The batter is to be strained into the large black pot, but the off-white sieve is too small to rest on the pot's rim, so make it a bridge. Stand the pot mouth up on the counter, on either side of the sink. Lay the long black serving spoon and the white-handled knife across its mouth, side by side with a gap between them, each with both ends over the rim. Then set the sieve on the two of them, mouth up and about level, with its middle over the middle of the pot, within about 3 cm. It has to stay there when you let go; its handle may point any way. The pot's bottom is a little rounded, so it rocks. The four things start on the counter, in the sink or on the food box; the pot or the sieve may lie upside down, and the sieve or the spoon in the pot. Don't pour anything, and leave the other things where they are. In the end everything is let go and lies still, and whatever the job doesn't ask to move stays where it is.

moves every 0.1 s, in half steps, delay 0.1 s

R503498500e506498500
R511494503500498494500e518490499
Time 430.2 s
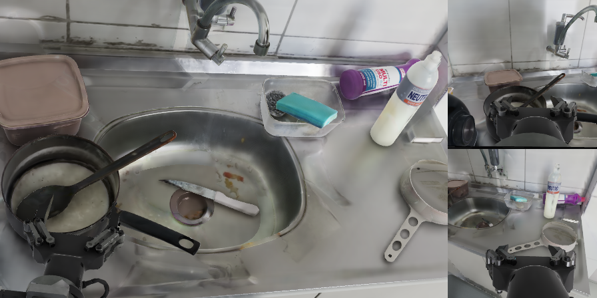C552 R647675348459557571587502549090e630657221 L483679356504529596600499496090e480654196

R522488509500494489500e541480500
R532478514500492483500e564468500
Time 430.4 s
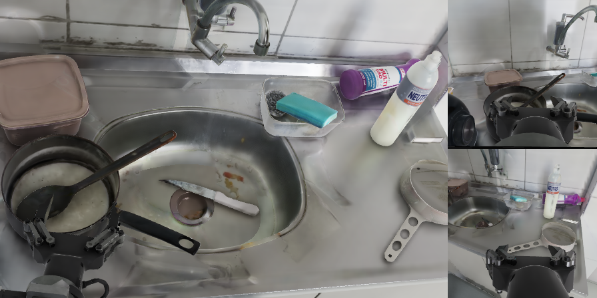C552 R648675349459558571587500550090e632656221 L483679356504529596600499496090e480654196

R538470519499490479500e581454503
R539464526498486474500e596440508
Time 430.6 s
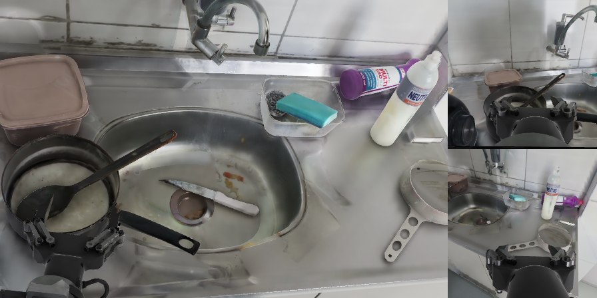C552 R651672350461560570585495552090e638652221 L483679356504529596600499496090e480654196

R534458536499480470500e608426518
R526452547499476467500e615412528
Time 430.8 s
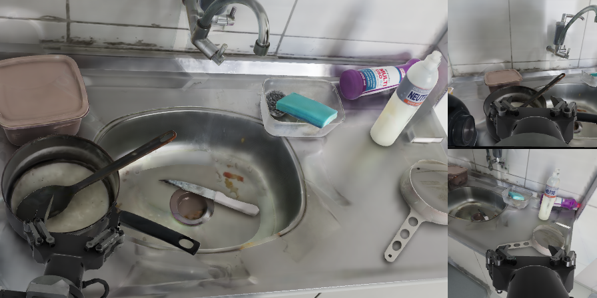C552 R655669353463564568581487557090e647646222 L483679356504529596600499496090e480654196

R513448557499474467500e616400541
R494448566499470467500e616390558
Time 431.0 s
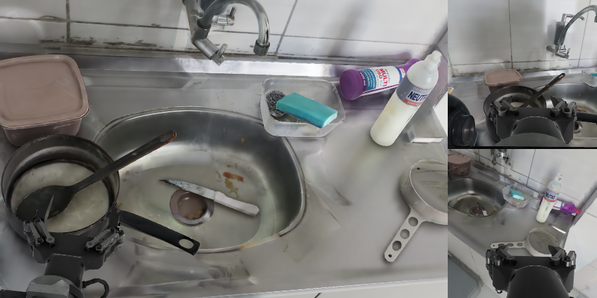C552 R657664358465567565575479563090e658638225 L483679356504529596600499496090e480654196

R471454574498466469500e608382576
R444460581498462472500e599378596
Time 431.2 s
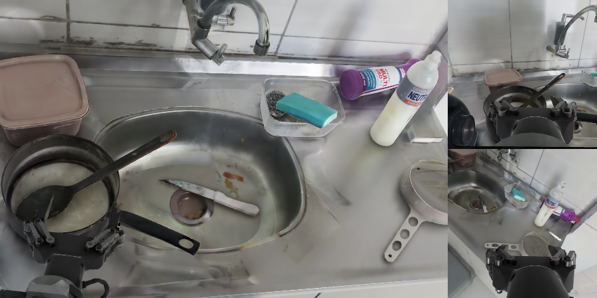C552 R656658365465571562566471570090e669627230 L483679356504529596600499496090e480654196

R419468583498458474500e585376613
R393482582496456476500e569380630
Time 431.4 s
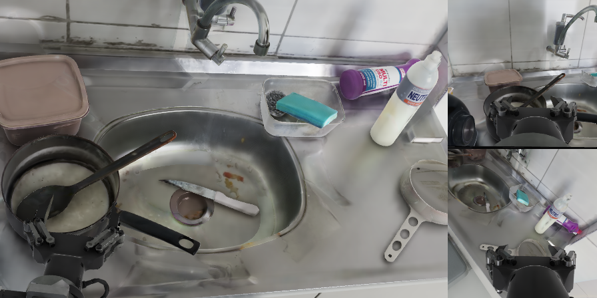C552 R650654373464574557554466577090e678616239 L483679356504529596600499496090e480654196

R368498576495456480500e550388646
R343512564495454486500e529400655
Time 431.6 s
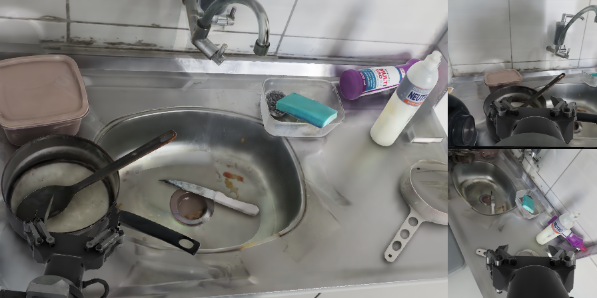C552 R639653381462577551540463584090e684605252 L483679356504529596600499496090e480654196

R325528548493454490500e507416661
R313540529490454493500e489432665
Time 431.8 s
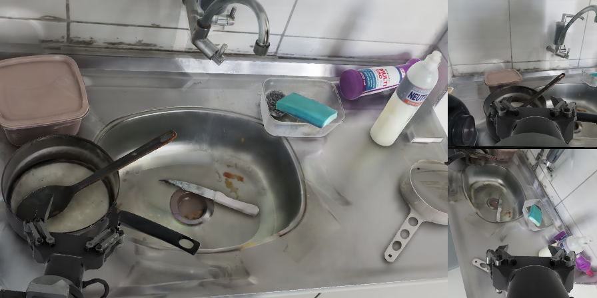C552 R624653388457579545526463589090e686596267 L483679356504529596600499496090e480654196

R303550511489454497500e472450665
R299558492490456501500e458466656
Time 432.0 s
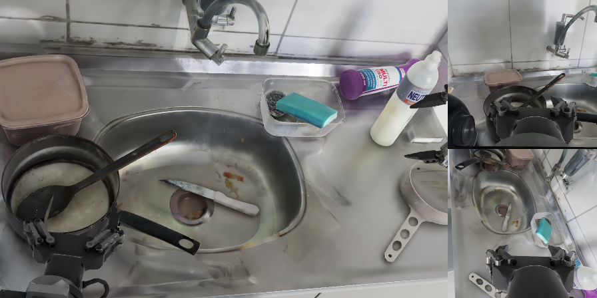C552 R606657390453581535511466593090e685589282 L483679356504529596600499496090e480654196

R307562474489460503500e447478644
R314560458487464504500e439492633
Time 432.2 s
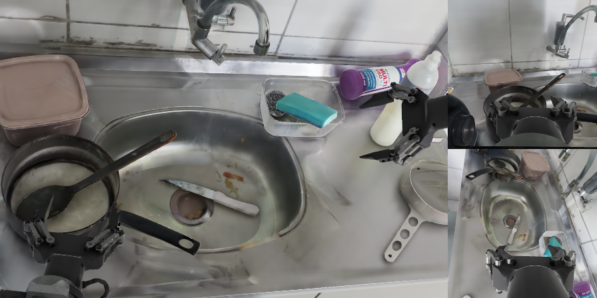C552 R586662390447581526498468595090e681586296 L483679356504529596600499496090e480654196

R327556449487468507500e436502619
R346548442487472507500e437510599
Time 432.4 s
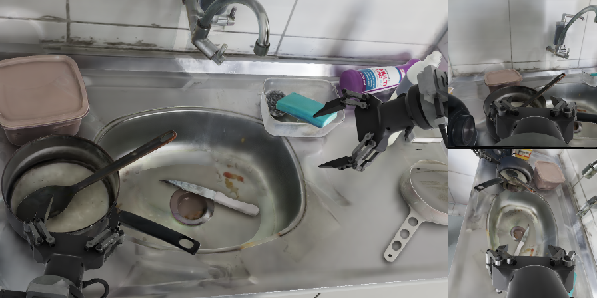C552 R569667386443581516488472595090e676586309 L483679356504529596600499496090e480654196

R371542443489476505500e441514581
R394532449491480505500e450514564
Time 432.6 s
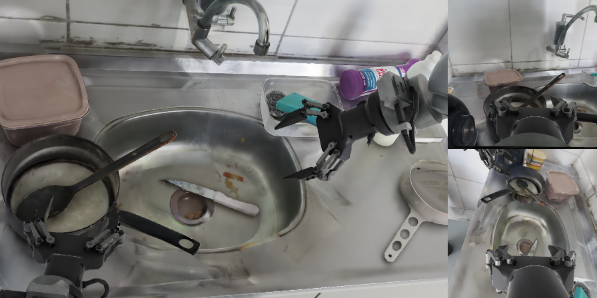C552 R555672380440580508481476595090e670587317 L483679356504529596600499496090e480654196

R422522458494486506500e462512544
R454514475497492503500e477508525
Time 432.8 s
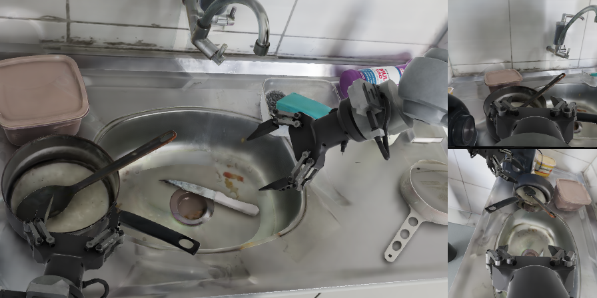C552 R545675375438579502475478594090e666588323 L483679356504529596600499496090e480654196

R480506488e490504510
R494502497
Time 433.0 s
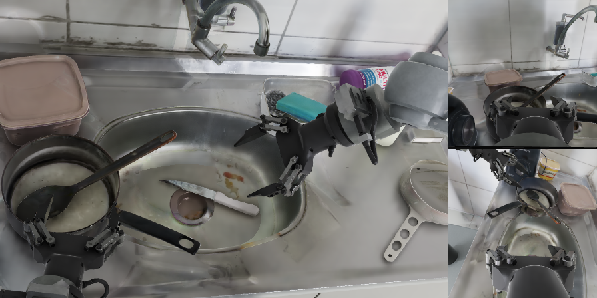C552 R542676373438578500473479594090e664589325 L483679356504529596600499496090e480654196

hold
hold
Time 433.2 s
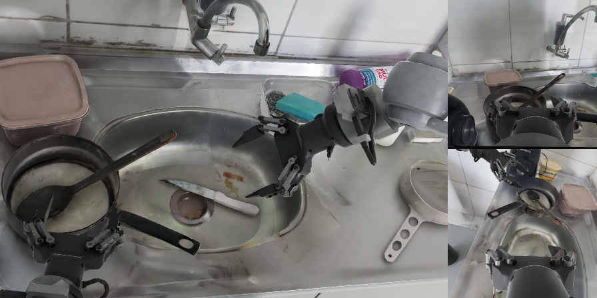C552 R541676373438578500473479594090e663589326 L483679356504529596600499496090e480654196

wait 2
R477498505501498499500 L493500484500502500500
R454496510503498494500 L488498470500504500500
R412492515506494492500 L477498447499506501489
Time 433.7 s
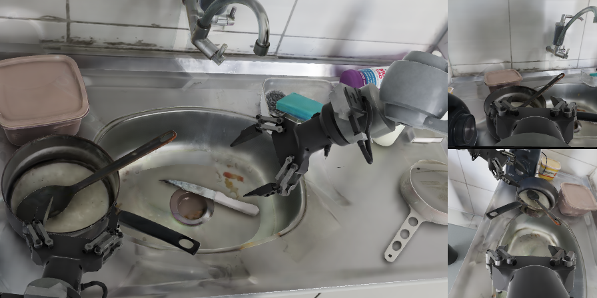C552 R539676374439579500473479594090e661589328 L482679354505529596600499495090e479652194

R382490518509490489500 L472496436499508501489e460430444
R362498523510484482478 L468498428497508503486e460420441
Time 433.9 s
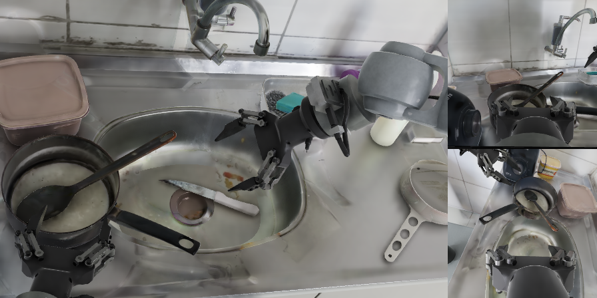C552 R531676376442581501471478593090e654588334 L480678349507529595600498493084e477647189

R355506527509480475478 L469500427497510503491
R359516529509478472460 L471498426499510501488
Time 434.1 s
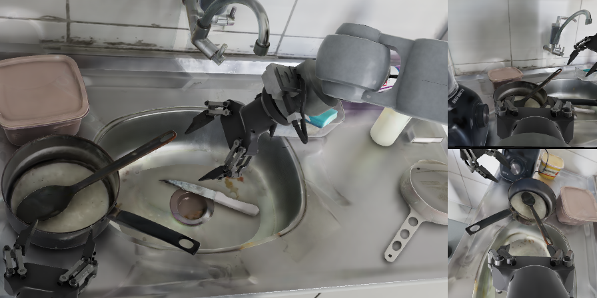C552 R519676379448585501465478591078e640586343 L477678342511529595599499489076e473639184

R368526529509480472470 L468500428499508501492
R415540515505488482477 L475502441496506501491
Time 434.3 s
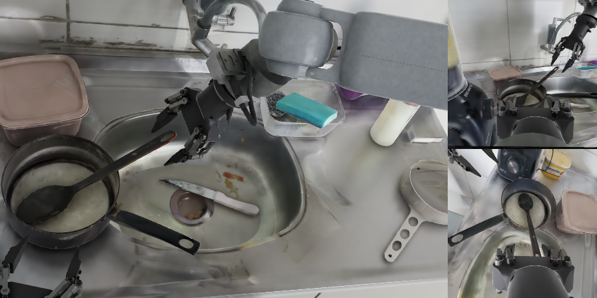C552 R506678383456590500457479588055e623584350 L475677335514529595599499486069e472632179

R455548504502492490491e420500512 L479502454496506501495
R492538500e467500503 L488500476
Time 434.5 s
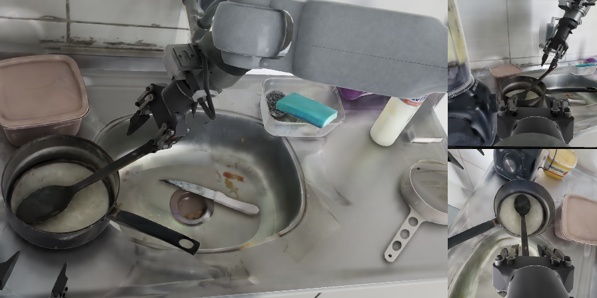C552 R498682384461592500452480586041e611584352 L473678329516531594599499483064e472626176

R500516503 L492502491
hold
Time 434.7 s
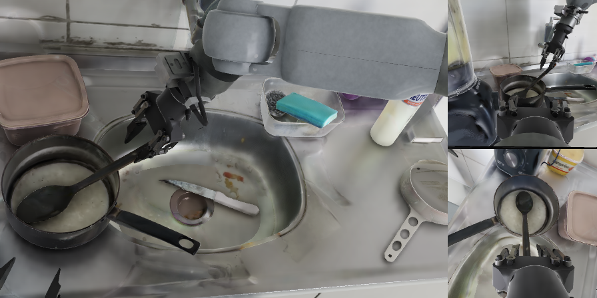C552 R498685384463593500451481585039e608584353 L471678327517531594598499482062e472624174

hold
hold
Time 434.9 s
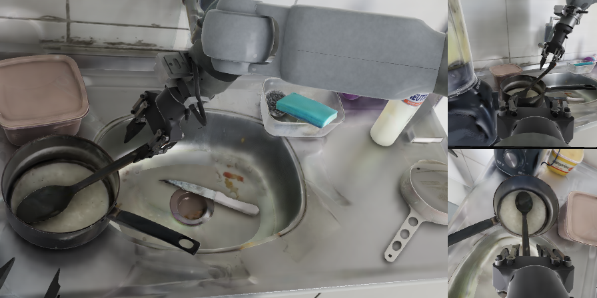C552 R497685384463593500451481585039e607584353 L471678327517531594598499482062e472624174

hold
R500510500500502500500
R499520499501504499500
R502530496
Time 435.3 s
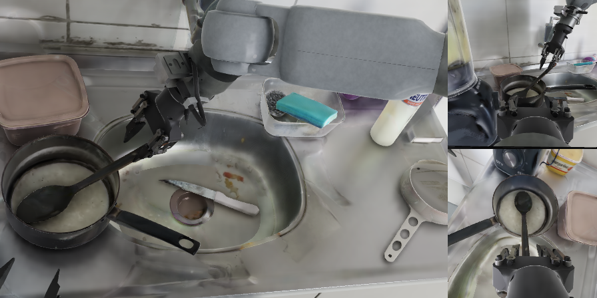C552 R497686385463593501452480586039e607584353 L471678327517531594598499482062e471624174

R500530494
R502524496500500500491
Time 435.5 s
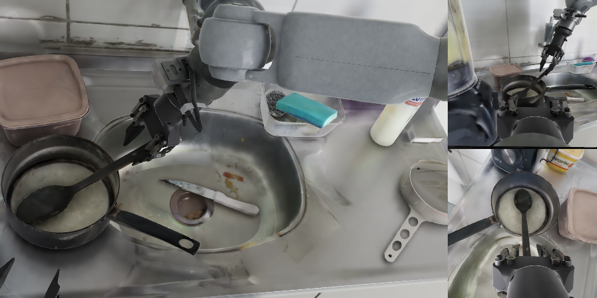C552 R497689384463593501453480586039e607586353 L471678327517531594598499482062e471624174

R501516499500500500491
R501510499500500500464
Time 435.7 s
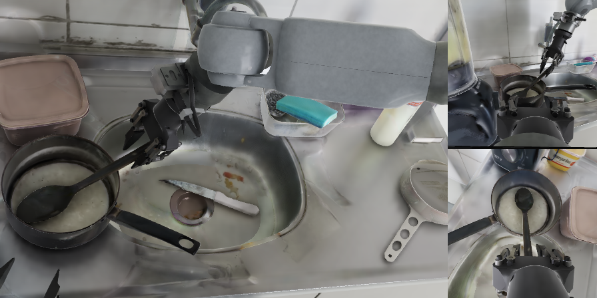C552 R497690384463593501453480586035e607587353 L471678327517531594598499482062e471624174

R501506499500500500468
R500502500500500500480
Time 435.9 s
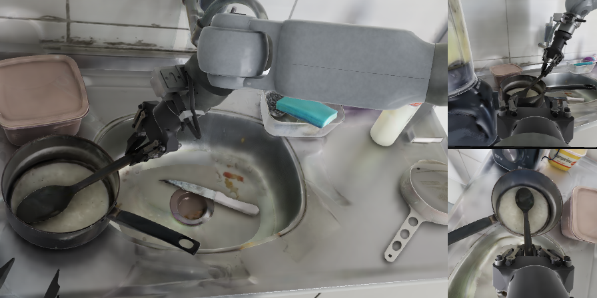C552 R497691384463593501453480586020e607587353 L471678327517531594598499482062e471624174

R503502500500500500483
R503502500500500500483
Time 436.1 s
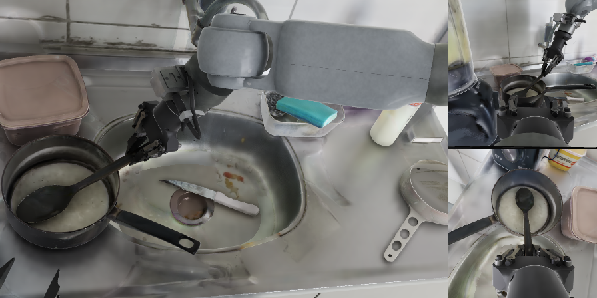C552 R497691384463593501453480586018e607587353 L471678327517531594598499482062e471624174

R501502499500500500483
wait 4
R506490497497506506490
R510480493494514511490
R517466489492522518490
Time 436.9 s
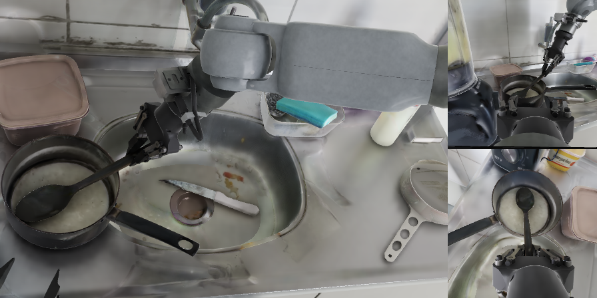C552 R498690383461592501456480587018e609588352 L471678327517531594598499482062e471624174

R519458488491526522490
R516462476488530528490
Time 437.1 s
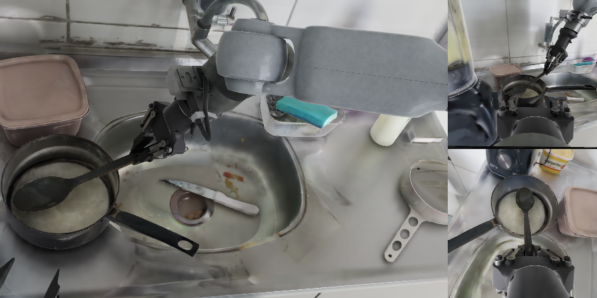C552 R499687382455589502464480591018e616590351 L471678327517531594598499482062e471624174

R511470471488532531490e584518475
R508478462487532529490e577520474
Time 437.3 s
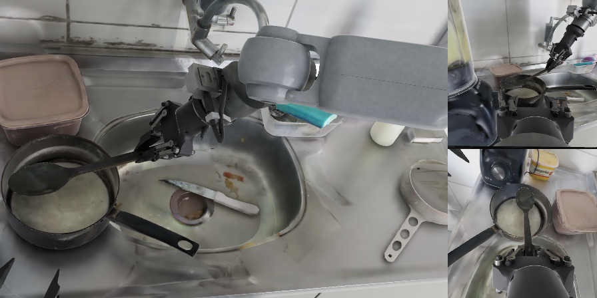C552 R500683380446584504477480595018e625592349 L471678327517531594598499482062e471624174

R509482463487532527490
R505484470489526524490
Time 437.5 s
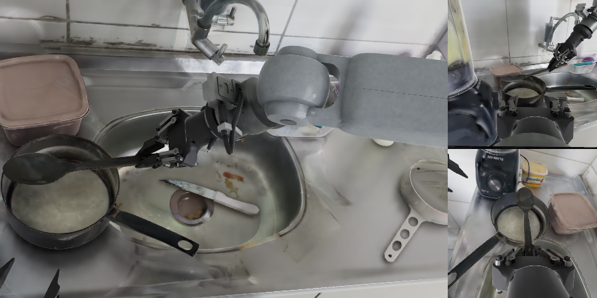C552 R500681376439579508490483598018e632594346 L471678327517531594598499482062e471624174

R505490473492520518490
R502492487496510510490e517494492
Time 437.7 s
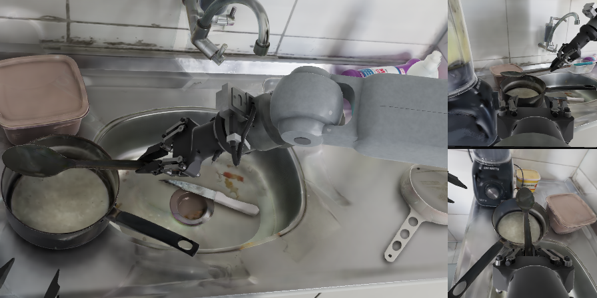C552 R501680374434574511500486599018e637598344 L471678327517531594598499482062e471624174

R499494493e501482501
R501494507
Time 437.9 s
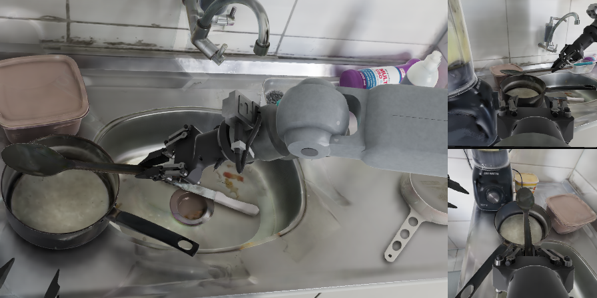C552 R501680372432572511503488599018e639599343 L471678327517531594598499482062e471624174

R497494506
R497496503
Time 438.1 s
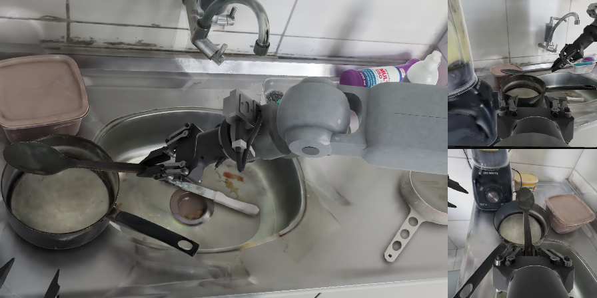C552 R501680372432573511503488599018e639598343 L471678327517531594598499482062e471624174

R497496503
R497496503
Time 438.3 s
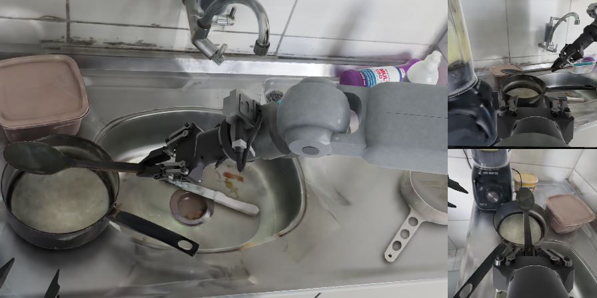C552 R501680372432573511503487599018e639598343 L471678327517531594598499482062e471624174

hold
hold
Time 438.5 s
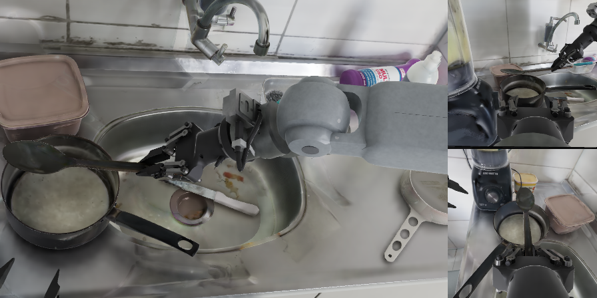C552 R501680372432572511503487599018e639597343 L471678327517531594598499482062e471624174

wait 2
R483502491500508500490
R465506484501516501490
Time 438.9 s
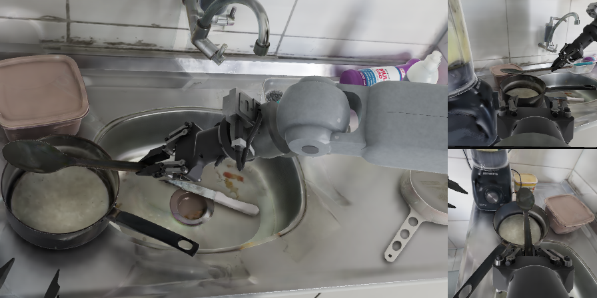C552 R501680373432572513505487599018e638598343 L471678327517531594598499482062e471624174

R435510457500524503490
R415516445498532504490e417536526
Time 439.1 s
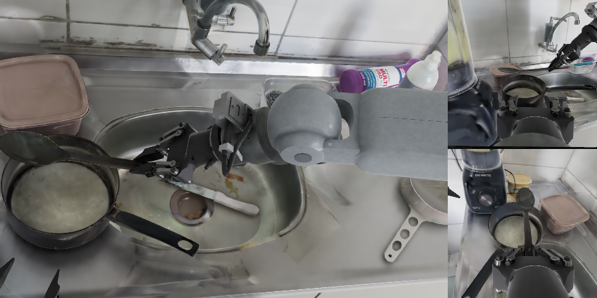C552 R497680373434572520514485598018e635601344 L471678327517531594598499482062e471624174

R400516430498532507490e389540531
R400520430501532501490
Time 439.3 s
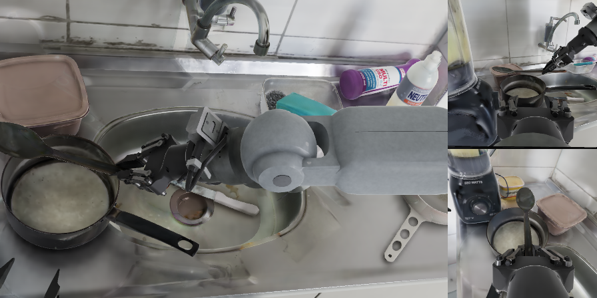C552 R489681370435571529528486595018e627605346 L471678327517531594598499482062e471624174

R403526432500530503490
R403528432498528507490e364562499
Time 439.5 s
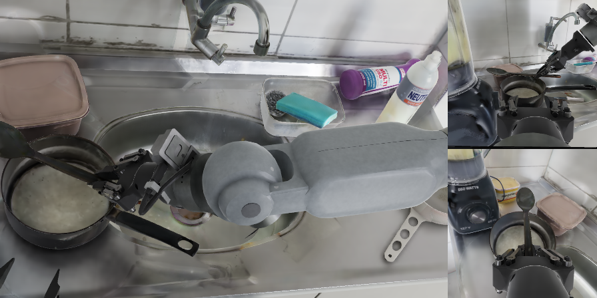C552 R481683365440570539540485590018e615611348 L471678327517531594598499482062e471624174

R440540455497516503490e411534496
R471546470
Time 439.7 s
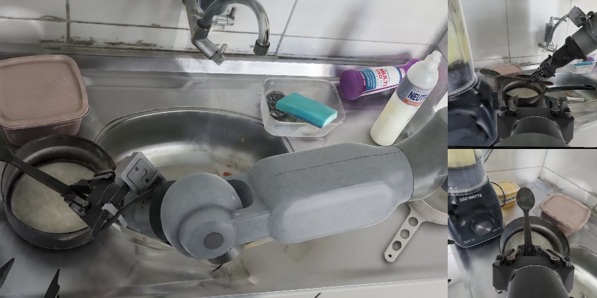C552 R473686360442569544549486586018e605616348 L471678327517531594598499482062e471624174

R494536494
R501526499
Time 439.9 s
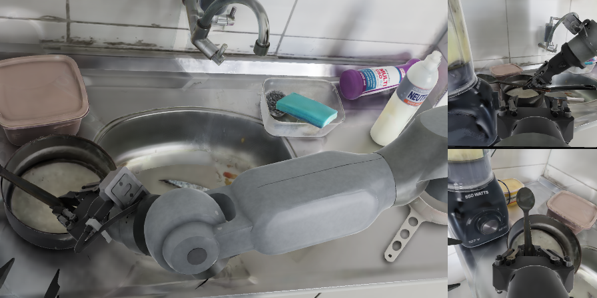C552 R471690358442569544549486586018e601618348 L471678327517531594598499482062e471624174

R500512497
R500506497
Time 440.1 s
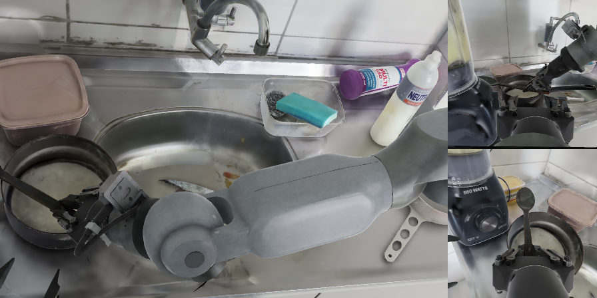C552 R471692359443569544549486586018e600619347 L471678327517531594598499482062e471624174

R500504497
hold
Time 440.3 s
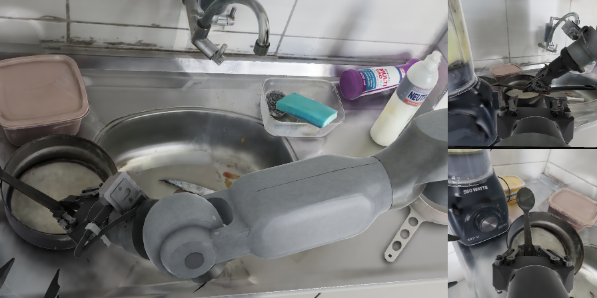C552 R471692358442569544549486586018e600619347 L471678327517531594598499482062e471624174

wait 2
R501502499500502500521
R501502499500502500521
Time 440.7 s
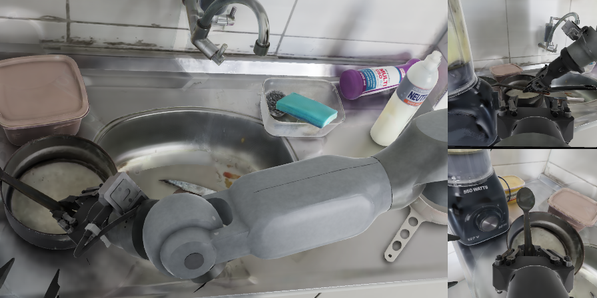C552 R471692358443569544549486586019e600619347 L471678327517531594598499482062e471624174

R499500499500500500518
R500498500500500500506
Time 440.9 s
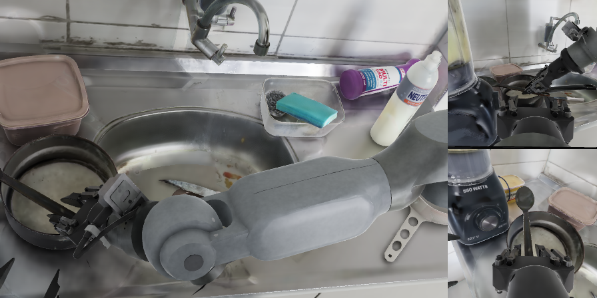C552 R471692358443569544549486586035e600620347 L471678327517531594598499482062e471624174

R500476500
R500454500
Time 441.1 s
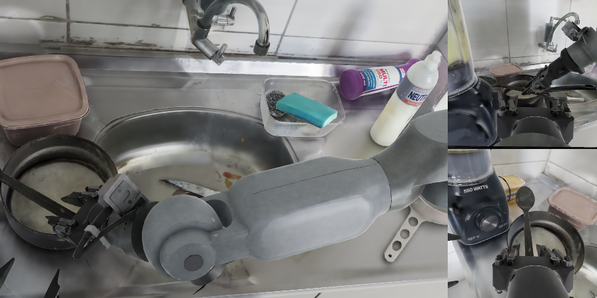C552 R471692358443570544549486586038e600619347 L471678327517531594598499482062e471624174

R527434513
R556432527500498500500e562432519
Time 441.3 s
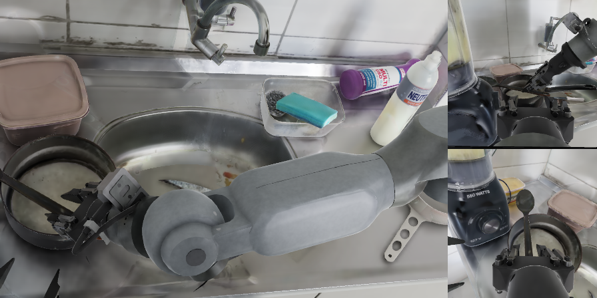C552 R472687357443570543549487586038e601617348 L471678327517531594598499482062e471624174

R599464546497498497500e600422512
R623492557499498496500
